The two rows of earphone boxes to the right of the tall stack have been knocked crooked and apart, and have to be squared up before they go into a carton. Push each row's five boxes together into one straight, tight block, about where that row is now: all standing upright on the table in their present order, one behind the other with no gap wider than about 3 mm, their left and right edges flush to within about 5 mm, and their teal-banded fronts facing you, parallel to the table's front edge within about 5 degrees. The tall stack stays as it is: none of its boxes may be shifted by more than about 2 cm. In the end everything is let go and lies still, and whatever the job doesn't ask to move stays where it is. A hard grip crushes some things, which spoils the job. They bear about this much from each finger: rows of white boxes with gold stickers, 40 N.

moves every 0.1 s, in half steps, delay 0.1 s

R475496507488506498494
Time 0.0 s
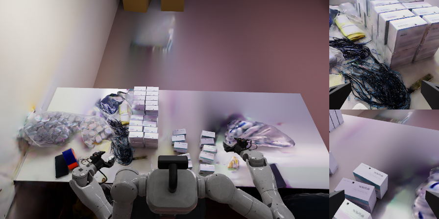C557 R612803381472556578594501533089e621738258 L409806359537559572591494459090e438786256

R448494511476510496494
R414480520468510494487
R402480523462512494490
R390476528462510494485
R393480524461512492489
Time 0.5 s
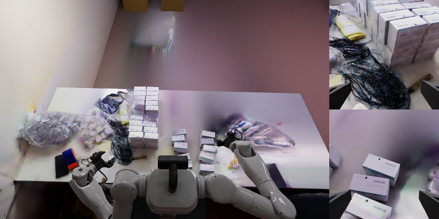C557 R597802384484577561598505518073e625736271 L409806359537559572591494459090e438786256

R396482523459512491485
R395484521457512490490e495416692
R393482524453514489485e466406703
R390480528453514489489e434408699
R410482526463512490489e427428655
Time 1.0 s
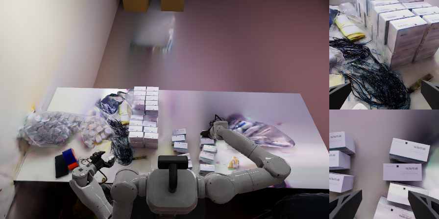C557 R572799388495596529600505502049e626722309 L409806359537559572591494459090e438786256

R434486523475508492494
R470492514489504496500
R491496510
hold
hold
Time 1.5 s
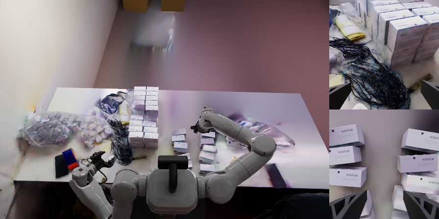C557 R561797391500599514600501496041e615713330 L409806359537559572591494459090e438786256

hold
R512512516
R521524532498500499500
R543546556494502498500
R558562575494500498500
R569572585494502500500
R568574589494502500500
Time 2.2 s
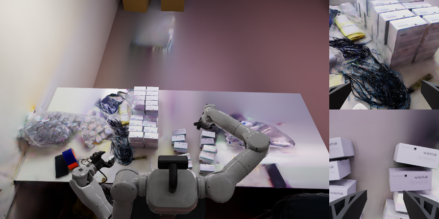C557 R570807404500599511600501498041e611717336 L409806359537559572591494459090e438786256

R569574594494504498500
R567574593494504498500
R555582577e419552562
R546588561e405550560
R535592536504500495500
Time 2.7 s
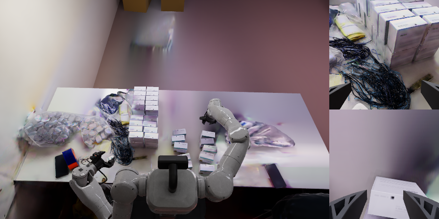C557 R584827425498600507600502496041e597730350 L409806359537559572591494459090e438786256

R525592519510500495500
R508596502511500499500
R505596497509500499500
R501588492507500498500
R502580488505500497500
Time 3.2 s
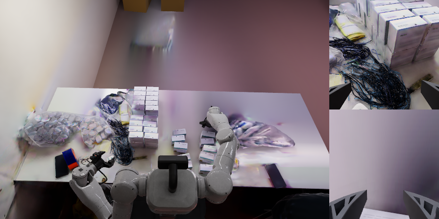C557 R588850429500599515600501496041e586744354 L409806359537559572591494459090e438786256

R498544472494500500500
R495514458481500500500
R492498460479500500500
R489500463481500500500
R488502458481500500500
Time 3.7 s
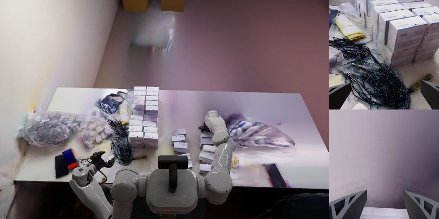C557 R587858420500600504600500496041e583750353 L409806359537559572591494459090e438786256

R488500458481500500500
R489500463483500501500e485494508
R490500472487500500500e480492510
R500500506503498497500
R498500539518498497500
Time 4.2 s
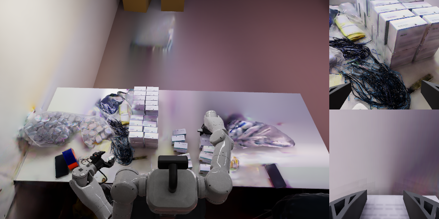C557 R584858413499600492600501496041e580749355 L409806359537559572591494459090e438786256

R466498559523500499500
R439496566525500500500
R399494572527498500500
R382494571527498500500
R366496556523498501500
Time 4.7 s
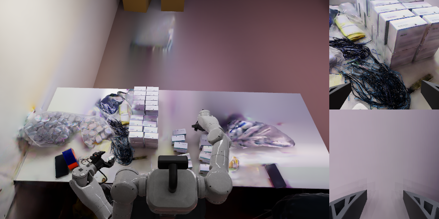C557 R571857429502599514600499496041e575748356 L409806359537559572591494459090e438786256

R366500539518500502500
R357504519514498502500
R357504506512498502500
R379504499508498501500
R401504493506498502500
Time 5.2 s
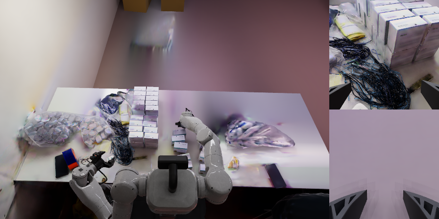C557 R538857436501596529600500496041e561750358 L409806359537559572591494459090e438786256

R448502479493500502500
R477500461479500501500
R496498461479502500500
R496500461481502500500
R496500455479500501500
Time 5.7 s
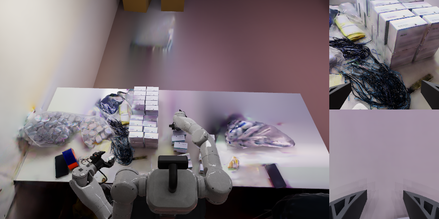C557 R528858428501598518600500497041e555751358 L409806359537559572591494459090e438786256

R499500458480500502500
R495500456480500502500
R498500455480500502500
R498500461483502501500
R498500466483502501500
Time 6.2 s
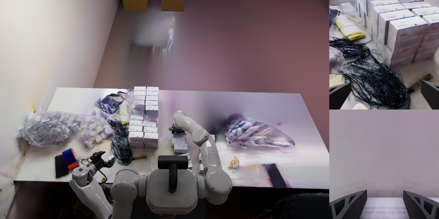C557 R528858417500600500600500497041e555751358 L409806359537559572591494459090e438786256

R497502482491500501500
R497502495
hold
hold
hold
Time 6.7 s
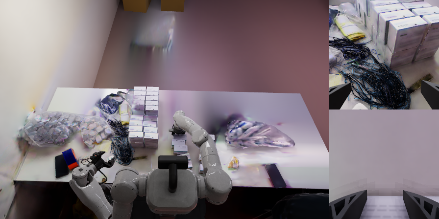C557 R528858414499600494600500497041e555751358 L409806359537559572591494459090e438786256

R500484515504500499500
R501468530509500499500
R501428523509500499500
R501398509
R501376496e585422509
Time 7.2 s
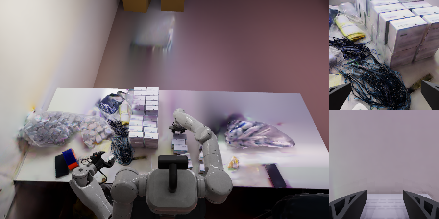C557 R528848417501600499600499496041e560744359 L409806359537559572591494459090e438786256

R504372487e587432497
R515388454503500505500
R532406426
R550436398
R553452389e618476441
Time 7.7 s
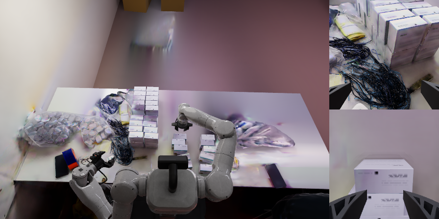C557 R533821406500600500600500496041e584726356 L409806359537559572591494459090e438786256

R557462382500500500500e614492432
R551460386
R555460388
R558462386
R555464388502500501500
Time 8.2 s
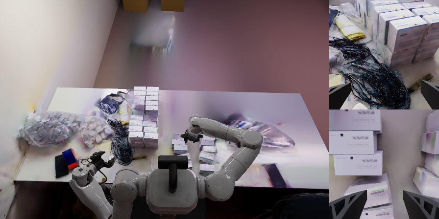C557 R547811378500600501600500496041e609722339 L409806359537559572591494459090e438786256

R552464391
R540472416
R530480440
R516490469
R504498489e503492490
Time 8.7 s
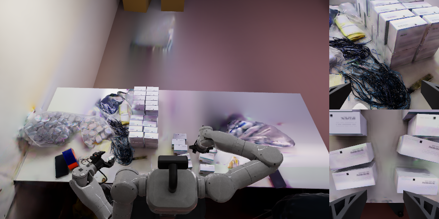C557 R557804357500600502600500497041e623722319 L409806359537559572591494459090e438786256

Re497490501
hold
hold
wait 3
R490512493
R478526484
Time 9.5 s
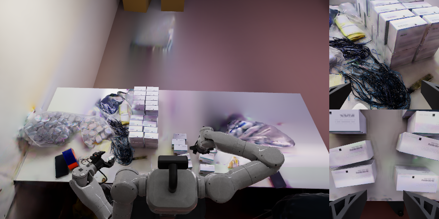C557 R557804356500600502600500496041e623721319 L409806359537559572591494459090e438786256

R457552465503498499500
R441570454
R428584437
R423590437500498500500
R438594444504496499500
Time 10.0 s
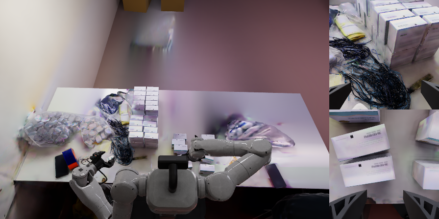C557 R543820347500600505600500495041e616725331 L409806359537559572591494459090e438786256

R453594456504496499500
R475596473507498498500
R490596486511498497500
R501596490511498497500
R502596492513498500500
